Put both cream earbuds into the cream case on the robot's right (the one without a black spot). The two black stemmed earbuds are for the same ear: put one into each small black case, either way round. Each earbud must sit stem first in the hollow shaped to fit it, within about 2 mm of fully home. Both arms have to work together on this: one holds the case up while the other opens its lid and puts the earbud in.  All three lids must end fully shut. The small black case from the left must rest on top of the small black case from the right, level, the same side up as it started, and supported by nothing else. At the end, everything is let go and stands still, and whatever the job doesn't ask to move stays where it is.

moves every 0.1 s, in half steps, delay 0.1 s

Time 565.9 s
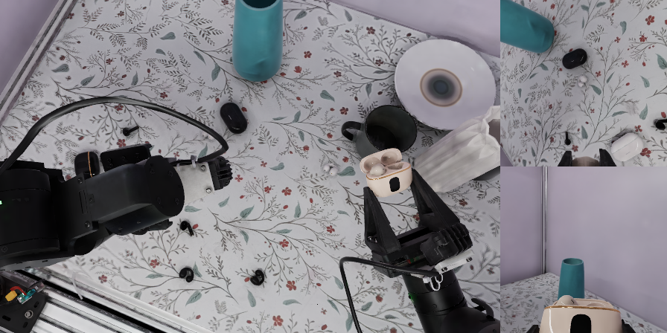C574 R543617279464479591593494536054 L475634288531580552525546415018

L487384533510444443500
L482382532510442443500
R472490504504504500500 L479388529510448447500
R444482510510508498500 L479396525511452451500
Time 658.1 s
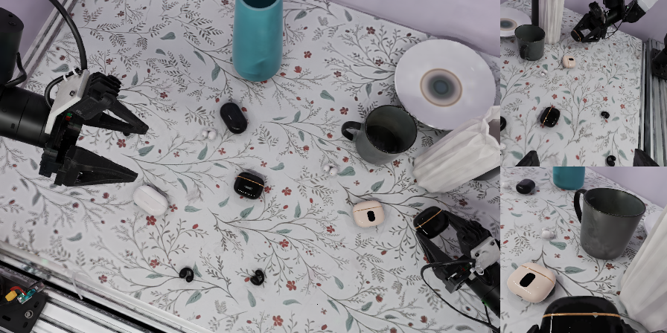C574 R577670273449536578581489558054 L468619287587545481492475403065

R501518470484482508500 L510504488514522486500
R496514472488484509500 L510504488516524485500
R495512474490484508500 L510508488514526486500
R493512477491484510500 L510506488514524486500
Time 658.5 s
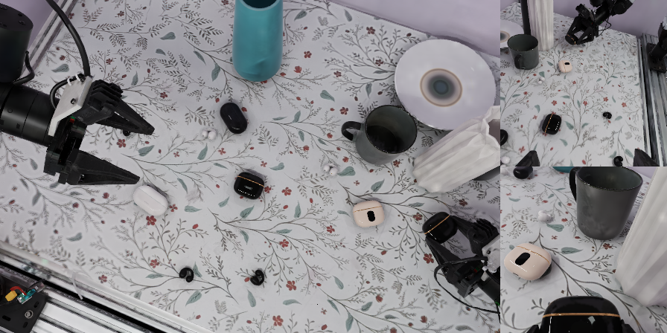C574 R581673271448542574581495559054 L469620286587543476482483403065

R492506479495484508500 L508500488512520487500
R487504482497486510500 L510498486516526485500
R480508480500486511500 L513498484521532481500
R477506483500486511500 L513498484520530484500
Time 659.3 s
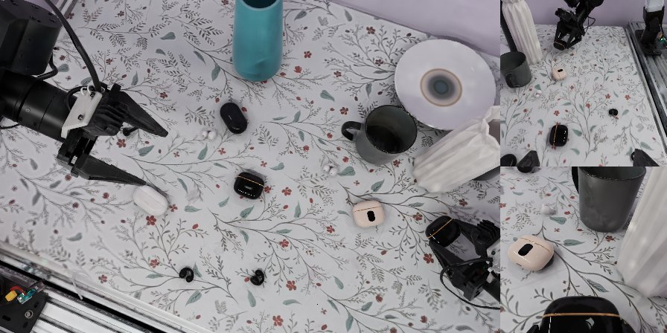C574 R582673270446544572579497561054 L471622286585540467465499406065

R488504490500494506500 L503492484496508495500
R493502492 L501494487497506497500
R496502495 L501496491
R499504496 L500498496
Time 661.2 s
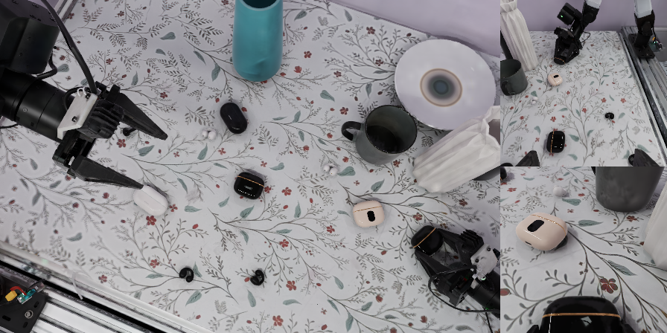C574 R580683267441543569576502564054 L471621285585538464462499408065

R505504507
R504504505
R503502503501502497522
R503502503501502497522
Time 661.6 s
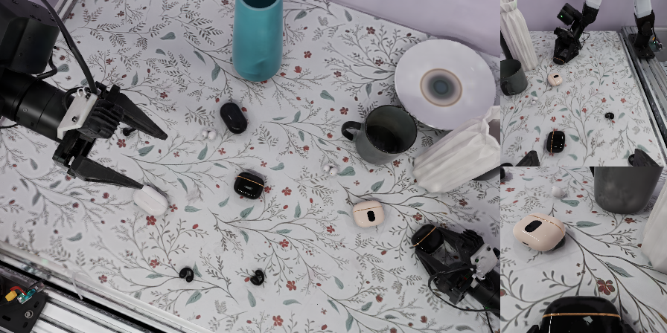C574 R580683268441542569576501565057 L471621285585538464462499408065

R503504503500500500516
R503504503
R503504503
R503500503
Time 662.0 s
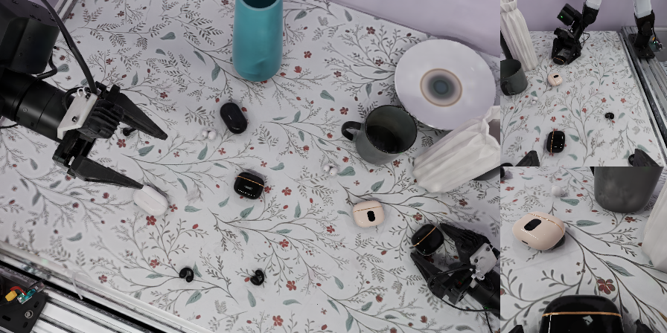C574 R580684268441542569576501565075 L471621285585538464462499408065

R508474499
R511450496
R514428491
R515408490
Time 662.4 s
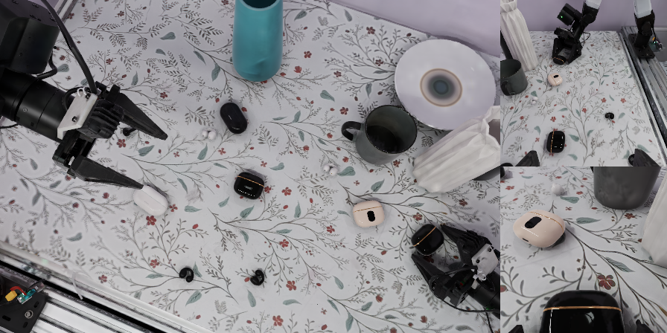C574 R581683267441543569577502564075 L471621285585538464462499408065

R492404495506506498495
R468412495502512499495
R436444501499522503500
R416474510495528504500
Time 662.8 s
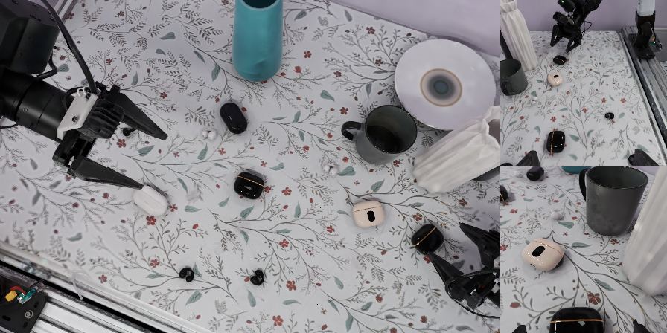C574 R581670266445542572579498562071 L471621285585538464462499408065

R419496522497536503500
R431496533499542503500
R441484542507548502500
R447472546511550500500
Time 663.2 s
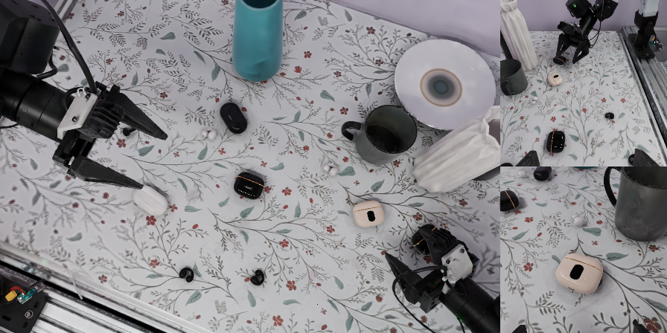C574 R564672266450546573583503555071 L471621285585538464462499408065

R447468546513552501500
R446470544511554502500
R449476541511554502500
R450486538510556503500
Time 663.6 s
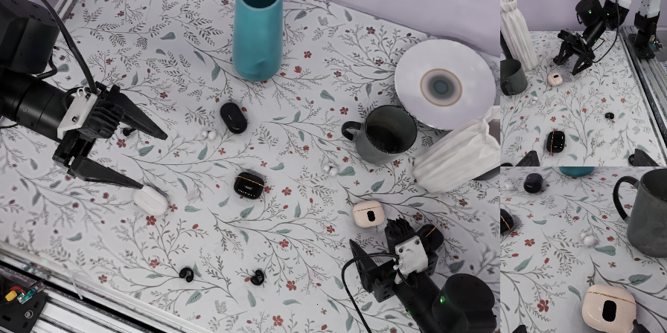C574 R549672270462546580591500542071 L471621285585538464462499408065

R452488542508556503500
R452478548512556504500
R449468551515556505500
R449474547513556506500
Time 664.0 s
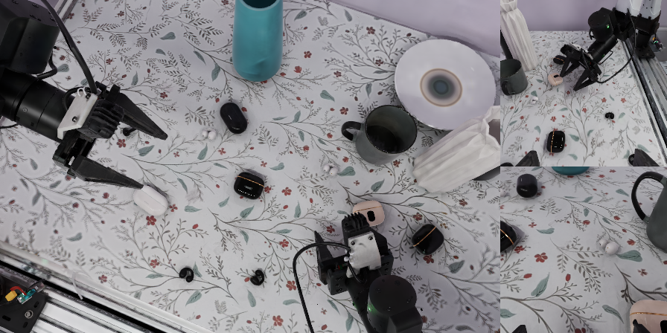C574 R536674273477547585596499527071 L471621285585538464462499408065

R450482538508554505500
R448490532506554504500
R449492528505554502500
R448496526504554500500
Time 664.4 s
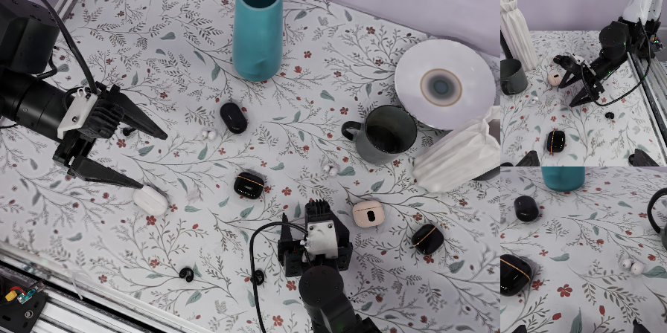C574 R523673278491544589600500510071 L471621285585538464462499408065

R449498524504552500500
R452500520502552499500
R457500516502550499500
R479498506503542497500
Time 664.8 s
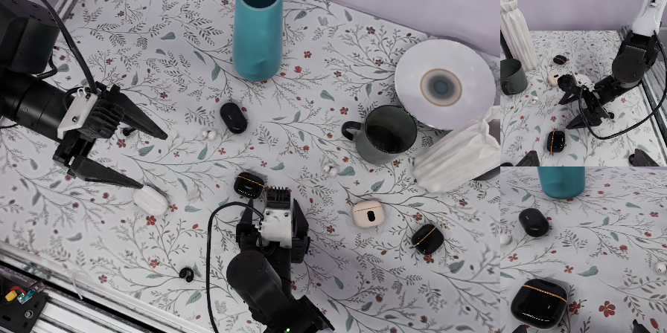C574 R509673283506544590600502492071 L471621285585538464462499408065

R487500501502538495500
R495502498502534493500
R488498502502530495500
R487494501505526496500
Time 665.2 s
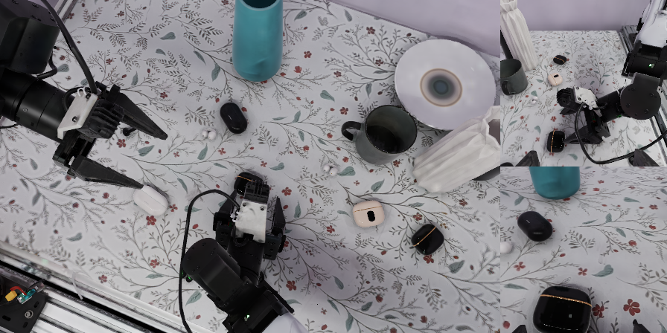C574 R503674285518545588598502479071 L471621285585538464462499408065

R494492496504524494500
R497492497504522494500
R499490496504520494500
R499490496506518493500
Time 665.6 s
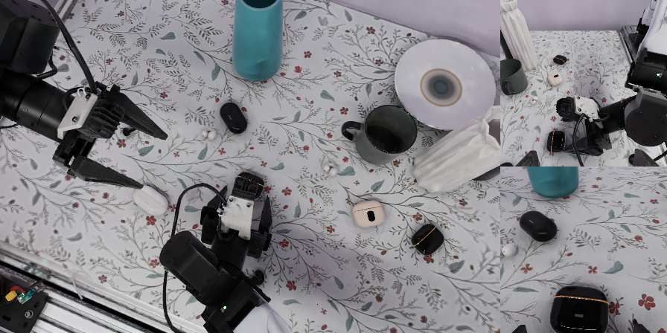C574 R499675286523545586596502473071 L471621285585538464462499408065

R496490495506516493500
R497488497506516493500
R500486496506514493500
R507484495509512495500
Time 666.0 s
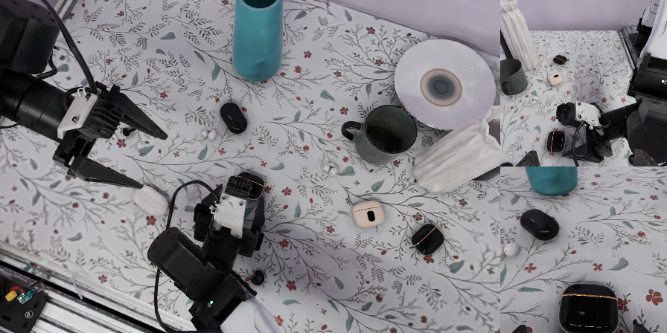C574 R497676287527546585595502469071 L471621285585538464462499408065

R511484494509510495500
R511484494509510495500
R511484494509510495500
R509486495508510493500
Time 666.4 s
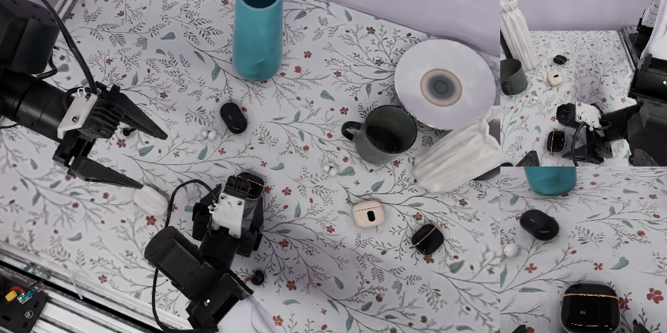C574 R497676287528546584595502468071 L471621285585538464462499408065

R507486495506508493500
R504488499507506495500
R504492500
R505496502
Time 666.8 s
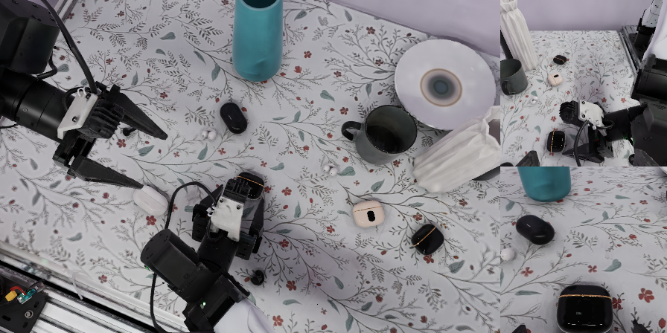C574 R498674286532542585594500465071 L471621285585538464462499408065

hold
hold
hold
hold
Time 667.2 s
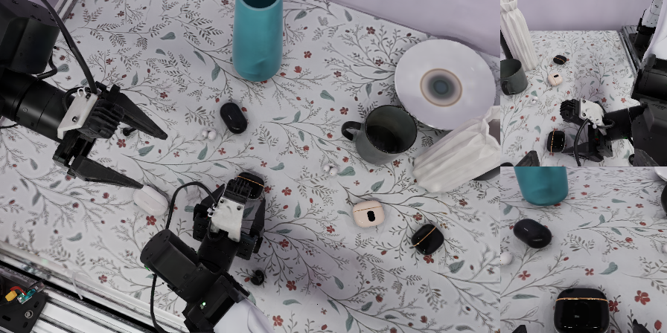C574 R498674286533542585593500464071 L471621285585538464462499408065

R502516512 L528510489
R509528524 L554520479
R509530522 L552520480
R511534530498500501500 L534522494496496500500
R513534536 L513518512496490501500
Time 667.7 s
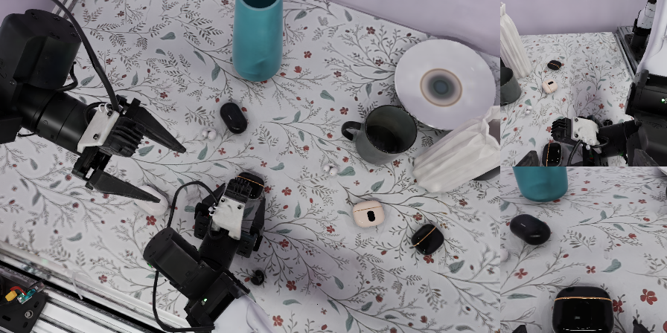C574 R499677287533541585593500463071 L478621280584538462458501409065

R508528531 L504516516496490501500
R503522525 L500514511496494501500
R496514517 L498516507496494501500
R492508512499496503500 L498512505
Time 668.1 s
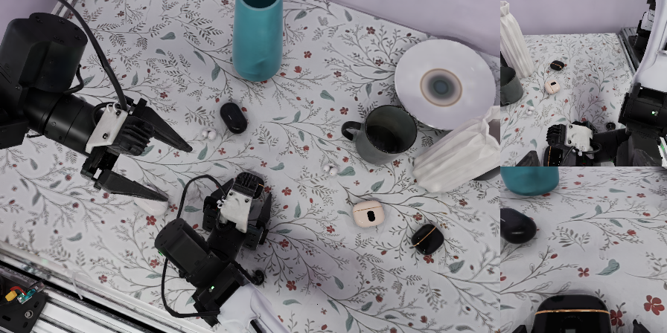C574 R501682290536541584592499461071 L479622281585538463460500408065

R491506510497496503500 L498508505
R493506509497496503500 L498498505
R494502507497496503500 L497496503
R496502506497496503500 L496496501
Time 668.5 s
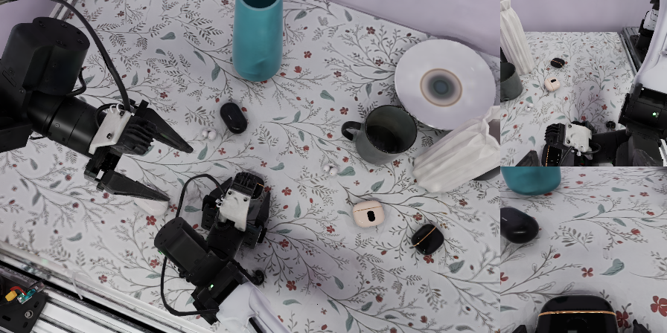C574 R501683291535541584592500461071 L479624282585538464462499408065

R496502506497496503495
R496502506496496501495
R496502506496496501492
R498500505498496501492
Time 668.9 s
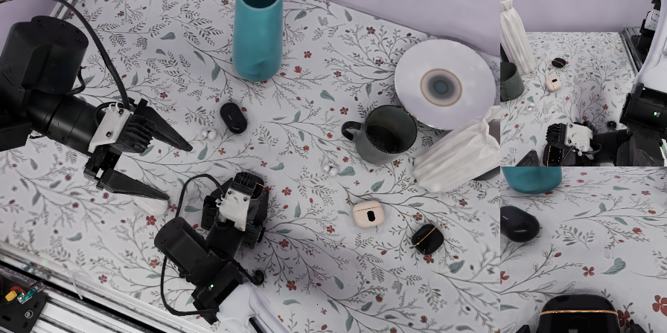C574 R500683291534541584593500462065 L479624282585538464462499407065

R499500503498498501492
R500500500500498500492
R500500500500500500492
R500500500500500500492
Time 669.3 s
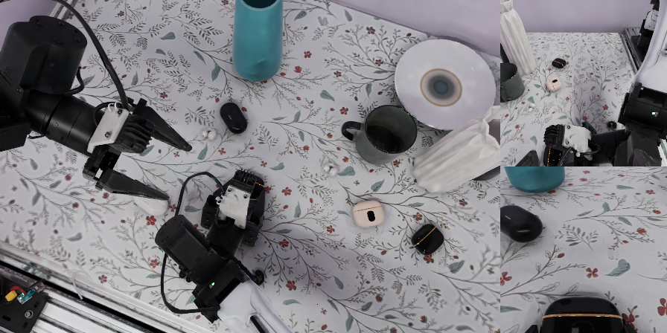C574 R500683292533542584593500463055 L479623282586538465462499407065

R502500499500500500492
R502500499500500500495
R501500497500500500495
R502470499500500500506
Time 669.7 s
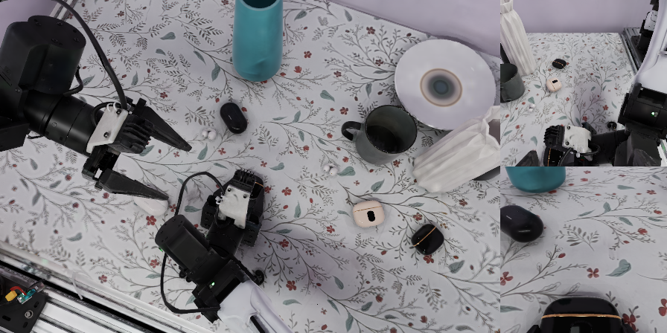C574 R500683292533542584593500463054 L479623282586537465462499407065

R502440499
R502436499
R500408494502488499500
R497380493505474502500
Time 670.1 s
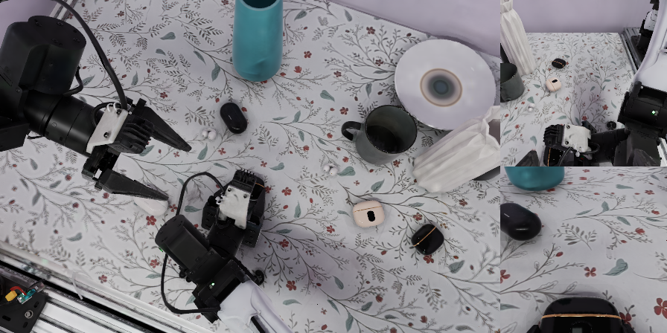C574 R501683291533544584593497464054 L479623281586538465462499407065

R497378493506472504500
R491380493509462507500
R485396495512454508500
R486416486508446505500
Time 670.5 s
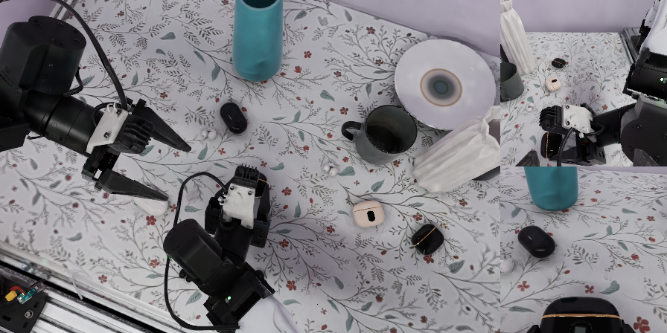C574 R501670290522544587597498477054 L479623281586538464462499407065

R482414486508442505500
R474402488512438508500
R472394487512436510500
R472394483514436510500
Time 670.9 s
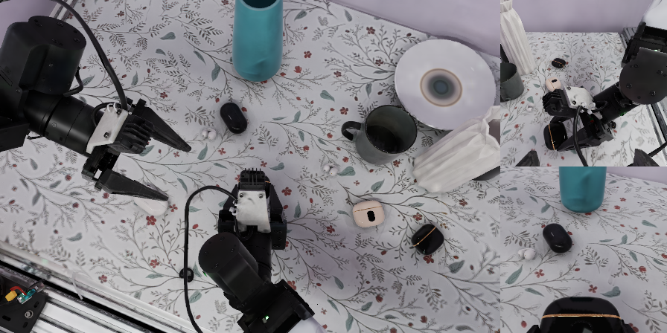C574 R503664287500545589600497501054 L479623281586538464462499407065

R471398481514436510500
R472404476512434508500
R470408473512432508500
R472408470512432508500
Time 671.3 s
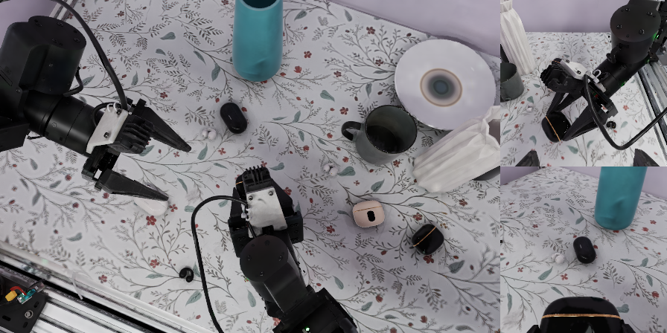C574 R502653285472543586595500532054 L479623281586538464462499407065

R472410466511432507500
R472412461509432507500
R475418456508430505500
R476420453508430503500
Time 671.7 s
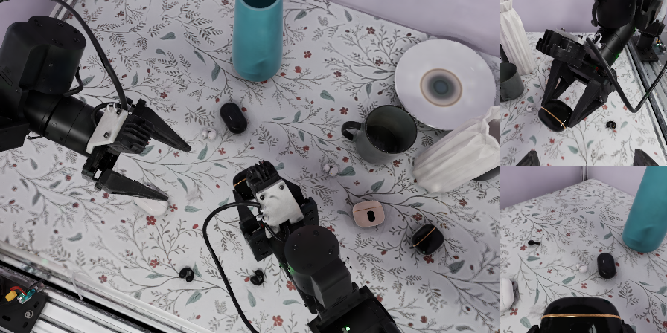C574 R502645284451541577585501553054 L479623281586538464462499407065

R474412454508430505500
R472402455509428507500
R472394453512428508500
R476396447511428507500
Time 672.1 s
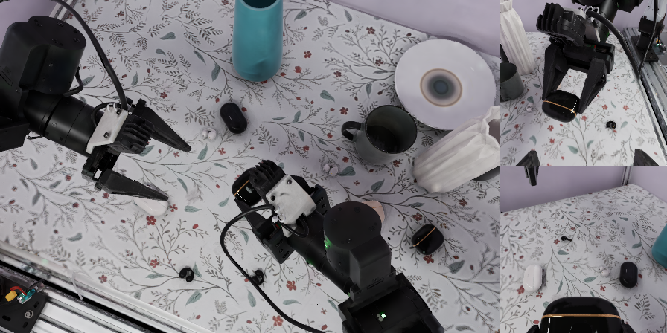C574 R501638281432541561567502574054 L479623281586538464462499407065

R478402442509428507500
R480428448507444506500 L521500494
R483454455504460505500 L537500486
R484484463499476503500 L549500483
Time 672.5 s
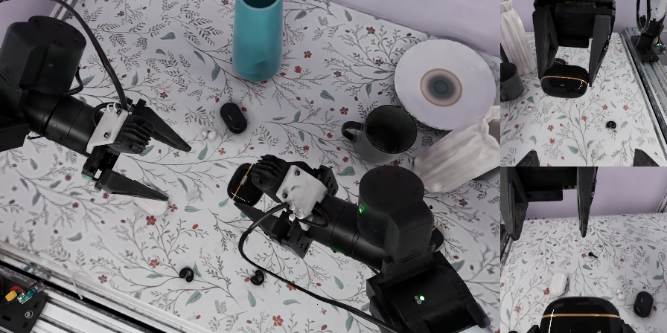C574 R500626278417536543546499589054 L479623281586538465462499407065

R487490471497484503500 L544500487
R490486480500488504500 L543502494
R489482483501490504500 L540500500
R491482486501492504500 L542498497
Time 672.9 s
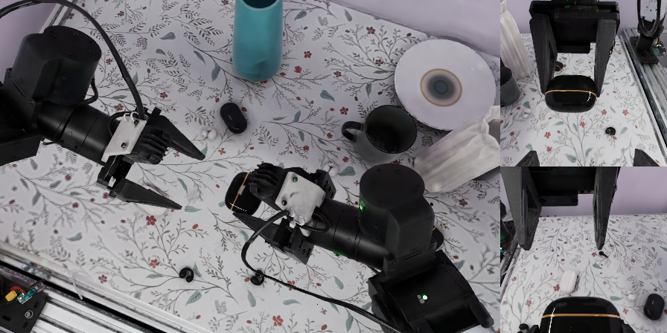C574 R499627275415537537540500592054 L484624279585538464462499408065

R495484491501494504500 L539496496
R497484497 L538492498
R499486498 L536490499
R499490498 L536488499
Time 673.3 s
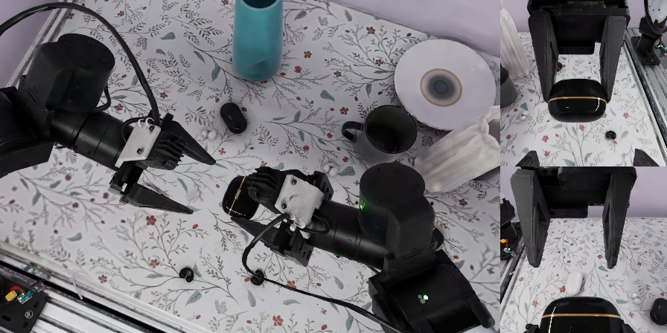C574 R498626274413536534537501593054 L487625277585539464462498408065

R500494500 L536486499
R503494501 L530484501
R501494502 L527480503502498495500
R503494501 L524478506504498494500
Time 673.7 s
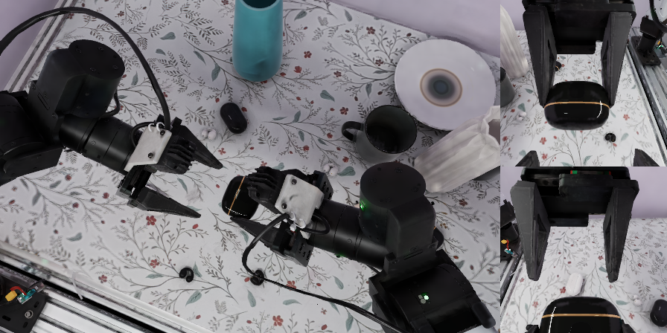C574 R498625274413536534537501593054 L489626277584539464462496408065

R500494500 L521478505504500494500
R500496500 L521478505504500494500
R500496500 L521480505504500494500
R503496501 L518484502
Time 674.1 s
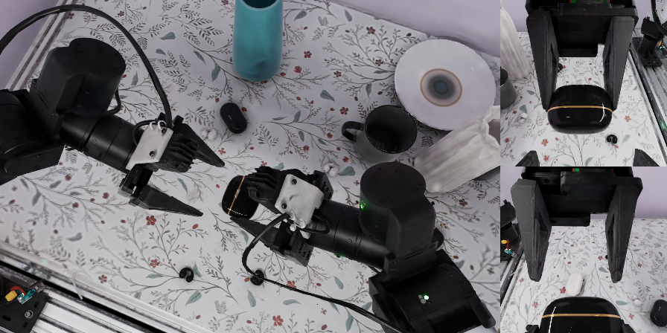C574 R498625274413536534537501593054 L490625277585539464462498408065

R503496501 L511490500
L504496500
hold
hold
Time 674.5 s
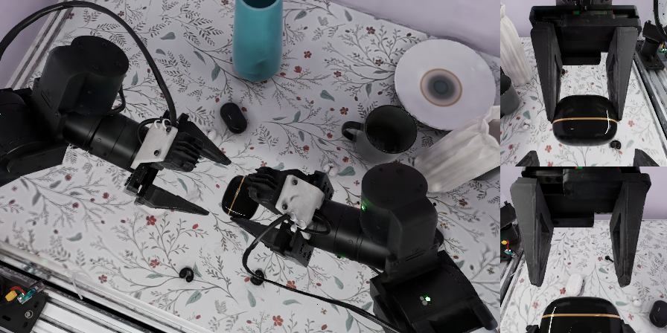C574 R498624274413535534537501593054 L491624277586538465462499408065

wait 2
L507504497
L513504495
L517506494
L516504492
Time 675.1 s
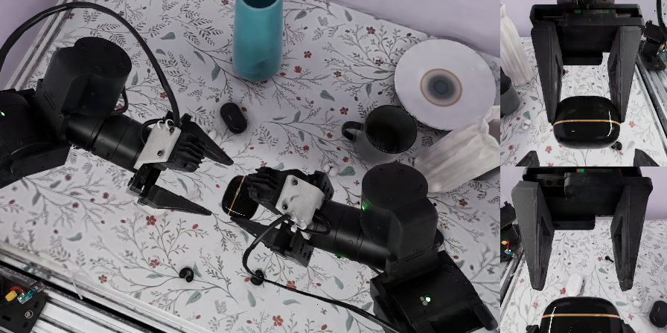C574 R498624274413535534537501593054 L492624277585538464462499408065

L517502494
L517502494
L513502495
L508500499
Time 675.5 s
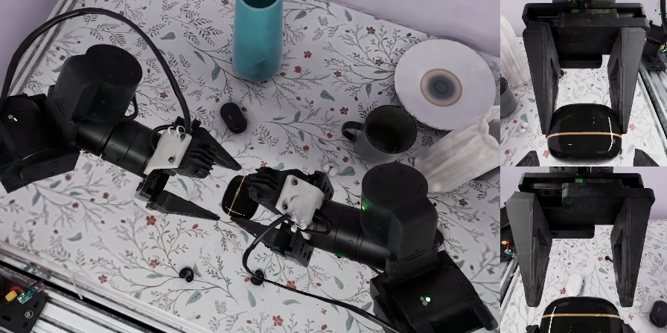C574 R498624274413535534537501593054 L495625275585538464462499408065

L504498500
hold
hold
L502498499498500501495
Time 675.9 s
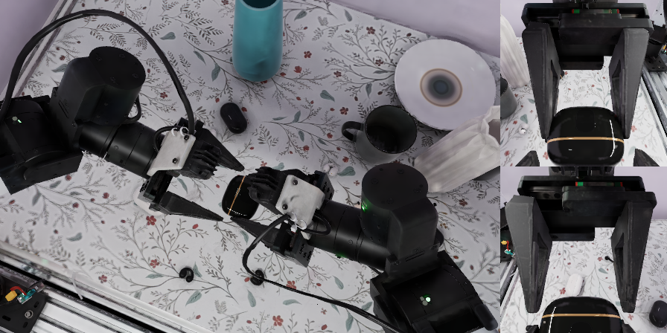C574 R498624274413535535537501593054 L495625275585538465462499407065

L502498499498500501495
L499500498498500501492
L499502498500500500492
L499502498500500500492
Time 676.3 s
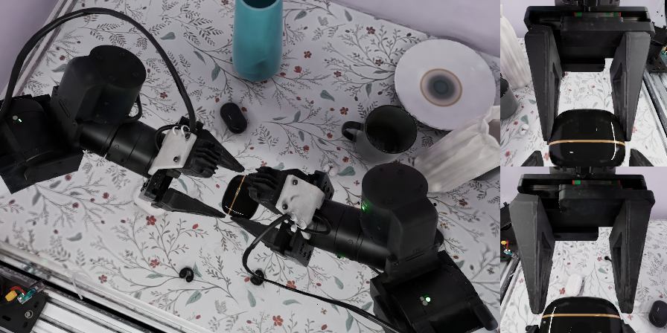C574 R498624274413535535537500593054 L496625276586538465462499407057

L497502499500500500492
L497502499500500500492
L497502499500500500492
L497502499500500500495
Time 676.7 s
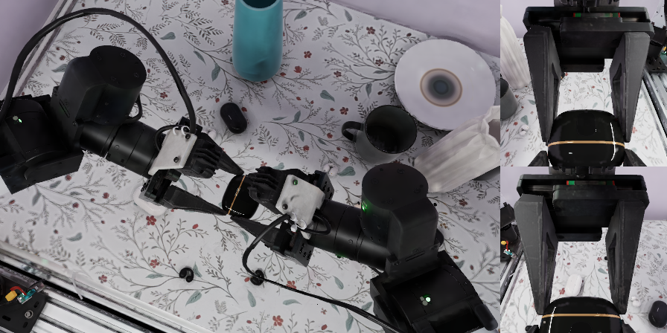C574 R498624274413535535537500593054 L496625275586538465462499407051

L497502499500500500495
L497502499500500500506
hold
hold
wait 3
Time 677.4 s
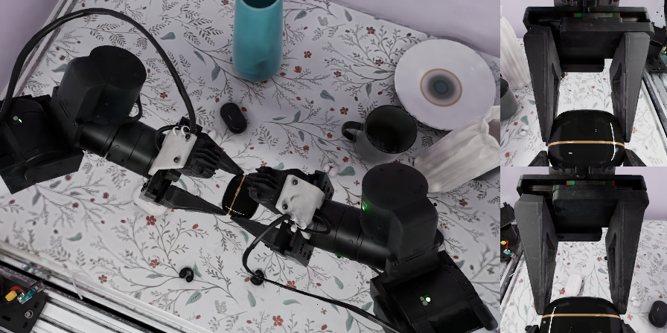C574 R498624274413535535537500593054 L496625275586538465462499407051

hold
hold
hold
R500500500504500511500 L497502499495500491500
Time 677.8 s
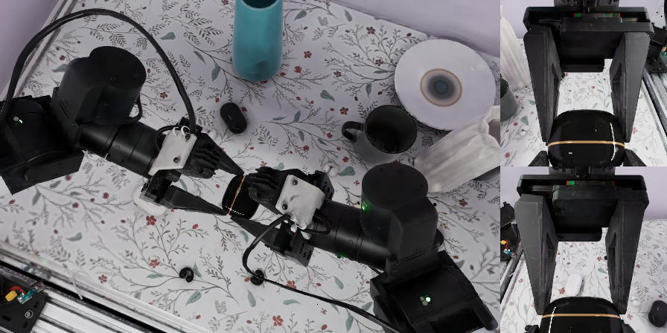C574 R498624274413536535537500593054 L496625275586537465462499407051

R501502502509500524500 L498502501490500480500
R503502501513500536500 L498502501486500469500
R503488503518500542500 L500488500485502461500
R505470507525502548500 L502470506487502454500
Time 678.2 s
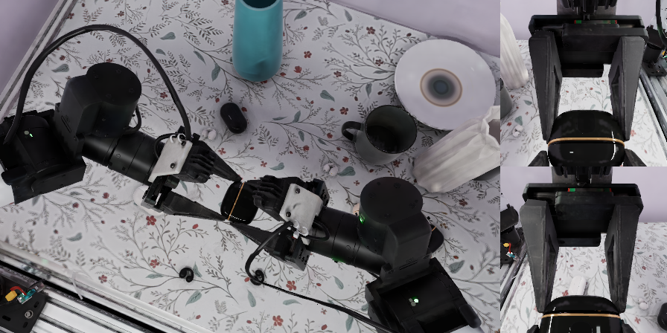C574 R498629273411529534537503593054 L495630274588531464463496407051

R504460511528502551500 L503460507488502451500
R504464511528500551500 L503464507487502454500
R504474511525500550500 L503474507485502454500
R505482509523500549500 L504482505486504456500
